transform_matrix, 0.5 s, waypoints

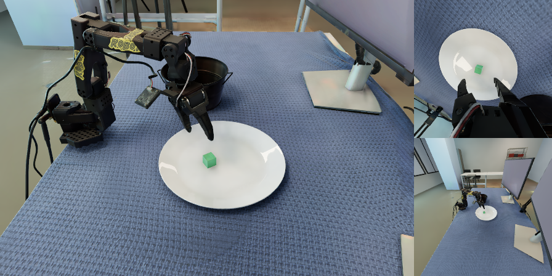R 226 -72 75, 12 -6 -99, -70 71 -12, 56. Camera 263 -489 388, -2 78 -63, 100 2 -2
matrix: -0.707 -0.698 0.116 0.226 -0.706 0.706 -0.059 -0.072 -0.041 -0.124 -0.991 0.075; gripper: 0.056

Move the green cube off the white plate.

matrix: -0.777 -0.627 0.055 0.240 -0.630 0.776 -0.042 -0.083 -0.017 -0.067 -0.998 0.069; gripper: 0.047
